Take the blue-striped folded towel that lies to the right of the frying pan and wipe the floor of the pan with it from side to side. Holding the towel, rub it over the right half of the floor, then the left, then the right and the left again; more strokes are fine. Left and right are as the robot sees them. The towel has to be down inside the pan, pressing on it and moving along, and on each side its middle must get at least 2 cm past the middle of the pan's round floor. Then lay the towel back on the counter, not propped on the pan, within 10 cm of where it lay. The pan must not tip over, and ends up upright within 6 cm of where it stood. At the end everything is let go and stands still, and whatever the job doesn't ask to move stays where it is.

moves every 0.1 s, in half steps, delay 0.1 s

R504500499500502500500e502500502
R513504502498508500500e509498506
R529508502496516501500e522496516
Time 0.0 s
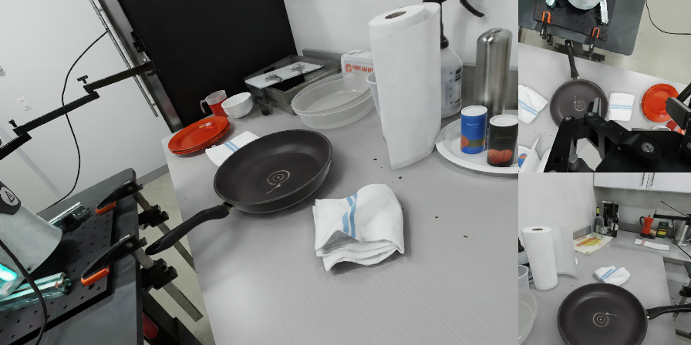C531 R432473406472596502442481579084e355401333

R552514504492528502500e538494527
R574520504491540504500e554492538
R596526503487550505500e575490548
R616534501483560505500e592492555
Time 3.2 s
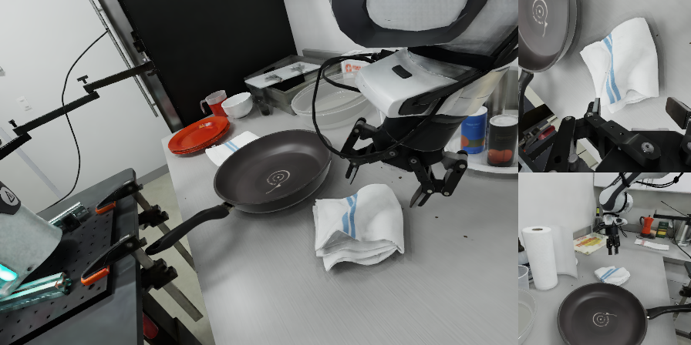C531 R520582340462590523578544455084e445457332

R506502499
R504502499
R504504497
hold
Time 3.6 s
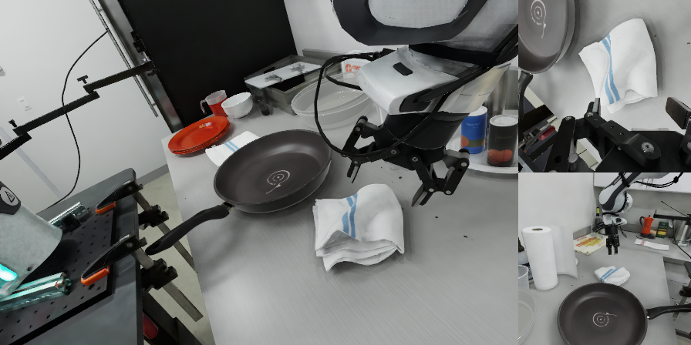C531 R521582340462590522578544454084e445457332

hold
hold
hold
R498496502
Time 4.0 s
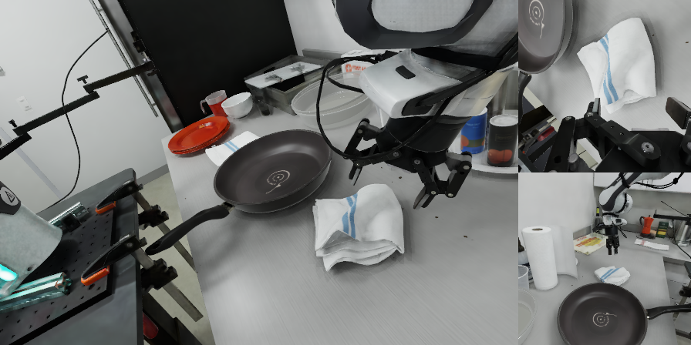C531 R521583340463590522577544454084e445458331

R498496502
R496498501
R496498501
R496498501
R496498501
R496498501
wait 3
R505506503500490502476
R511514506500482502476
R521526512503472504478
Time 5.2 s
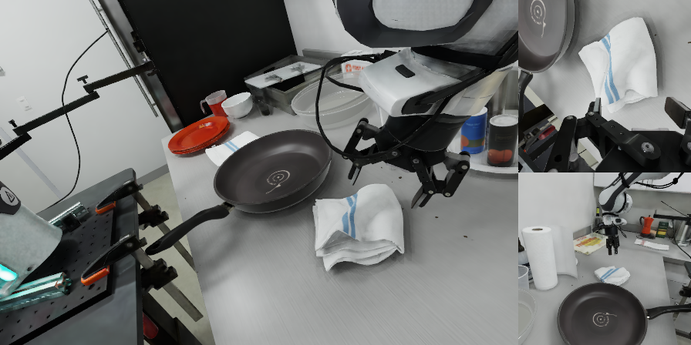C531 R520582340461589521578545456073e446459332

R529538515503464504488
R534546516505460503500
R538552515505460503500
R533570510504470501500
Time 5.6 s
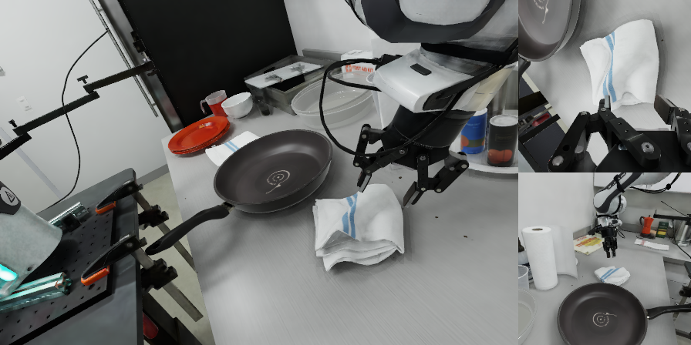C531 R522585342455588515582547468060e447467334

R527586505504482499500
R518592500504490497500
R510590498504494497500
R506570499504494497500
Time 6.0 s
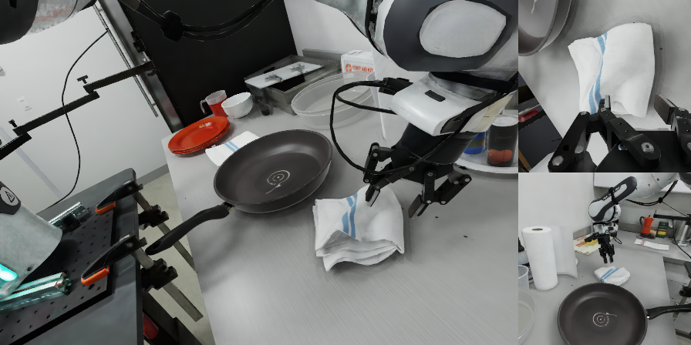C531 R524597343453587512584549475060e449482337

R506552501504494497500
R510534500503494495500
R510524500503494495500
R508520500503494495500
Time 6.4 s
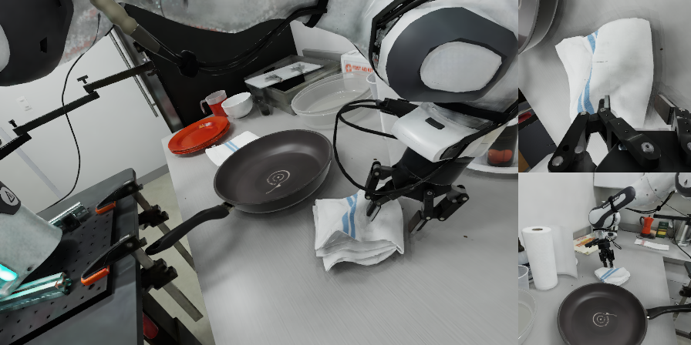C531 R523602343453587512584549475060e449488337

R508520500503494495500
R508520500504496497460
R506520501504496497460
R508520500503496495460
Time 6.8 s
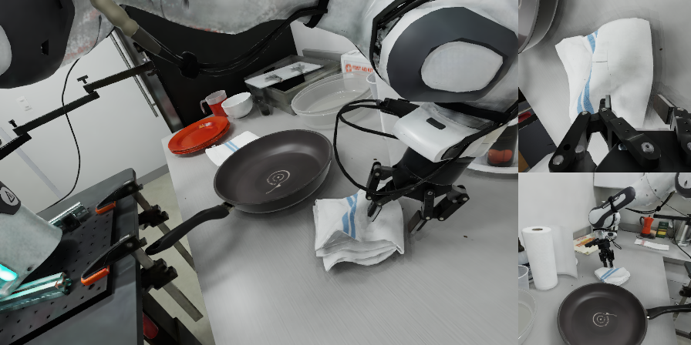C531 R523601343452587512583550476049e449489337

R508526500501496494460
R510528498501496494460
R502530500501496496468
R500528500502498498475
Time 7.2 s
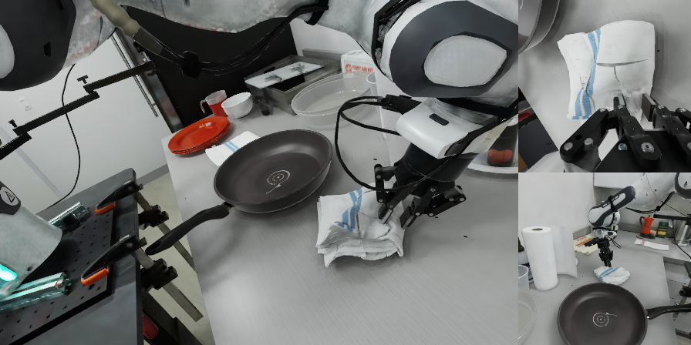C531 R524601344453587512584549477024e449489337

R500528500502498498475
R500528500502498498475
R500526500
R500526500
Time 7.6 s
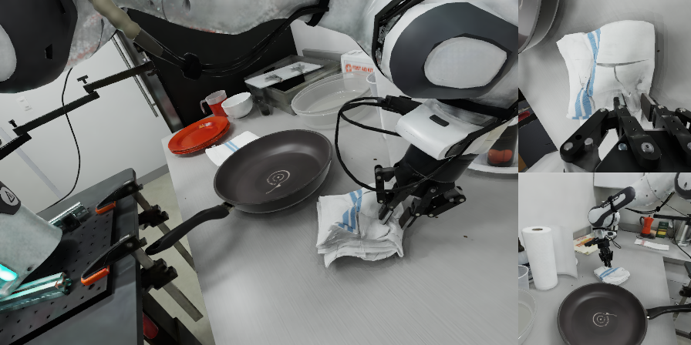C531 R524601344453587512584549477024e449489337

R500526500
R500526500
R500510500
R500496500
R498466500
R496438501
R485400507
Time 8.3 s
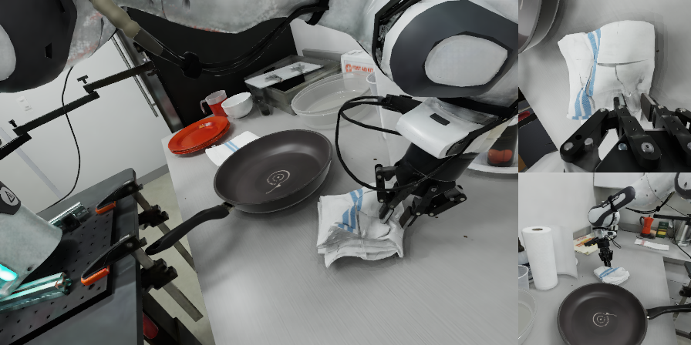C531 R525600344453588512584548477024e449486337

R472372514
R454354523502490498490
R437350533501484496490
R422352538503470493490
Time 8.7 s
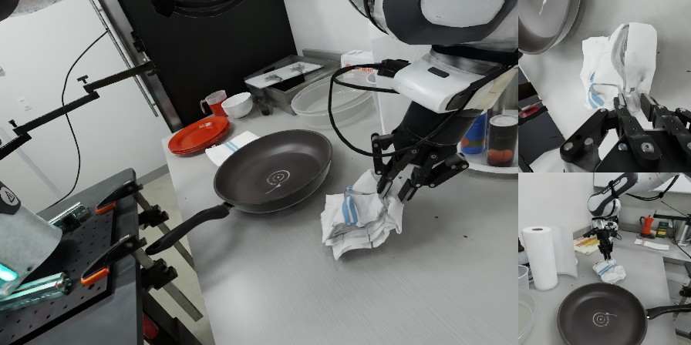C531 R526585345455588512586547479024e448473337

R410358538502458489490
R403362536502450487490
R399364534501448485490
R402376528501446485490
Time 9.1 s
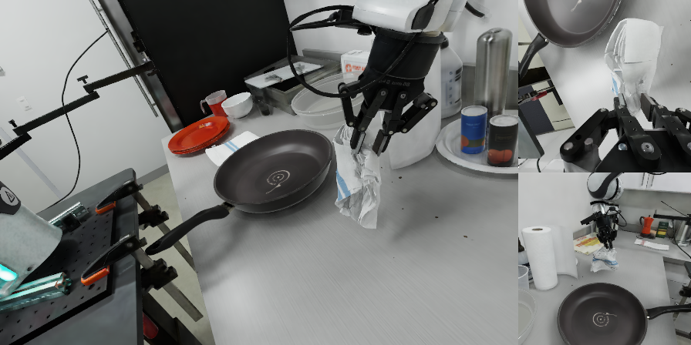C531 R520566352458590504590543496024e442449339

R409388522503446485490
R426424509502462489490
R444458497502476491490
R460484492501488496490
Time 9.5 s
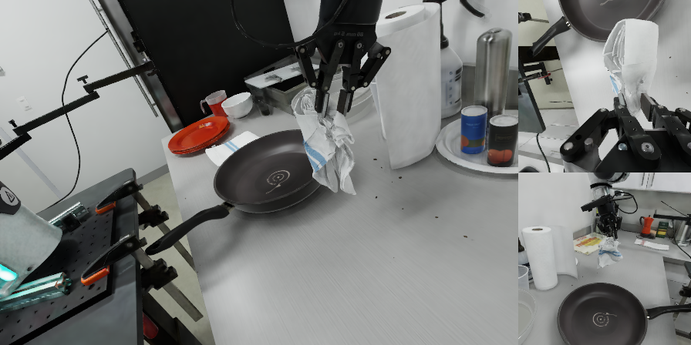C531 R512550357463593495591538517024e433432342

R471498489501492496490
R478500490502496498490
R484498491
R484492493
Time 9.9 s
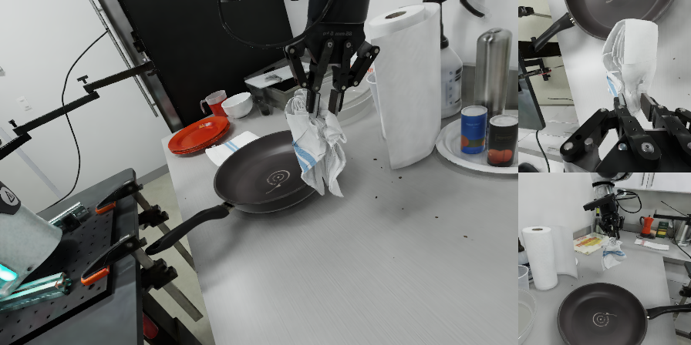C531 R509550356464593494591537520024e430429342

R487492494
R489496498
R492500502
R496502503
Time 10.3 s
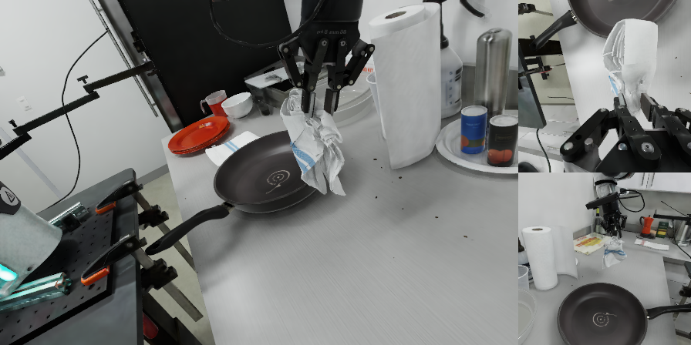C531 R507549355465593494591536521024e428426341

R501504504
R503504504
R505502503
R505502503
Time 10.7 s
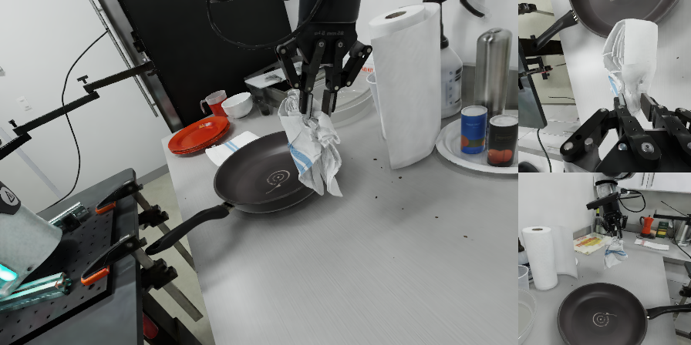C531 R507549355465593494591536521024e428426341

R505502503
R505502503
R505502503
R505502503
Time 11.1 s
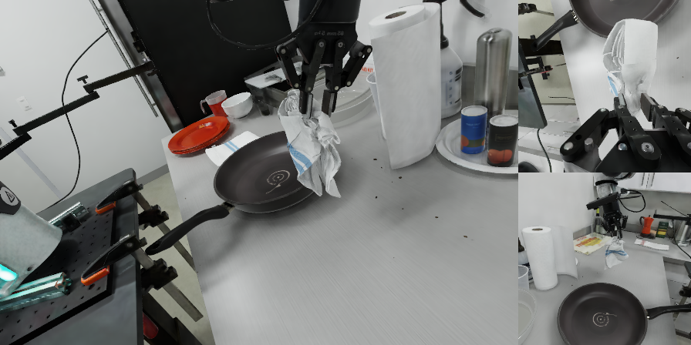C531 R507549355465593494591536521024e428426341

R505502503
R505502503
R505502503
R504502501
R504502501
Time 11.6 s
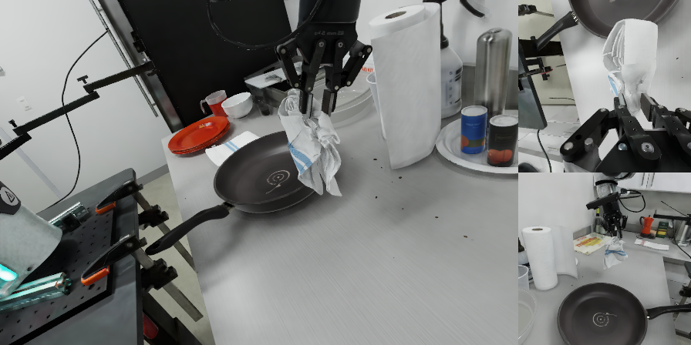C531 R507549355465593495591536520024e428426341

hold
hold
hold
hold
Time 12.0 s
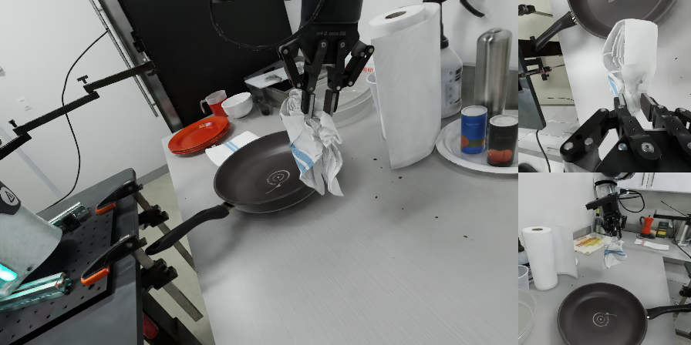C531 R508549356465593495591536520024e428427342

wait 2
R486498511500498500490
R476498521500496498490
R455496540500492498490
R437496551501488496490
R424492560501488494490
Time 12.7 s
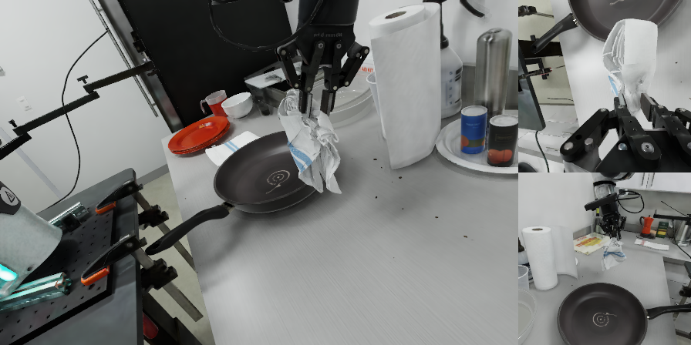C531 R505550360464593494590536524024e427426343

R414486560501488494490
R412482558498488492490
R409482557498490492490
R409484555498490492490
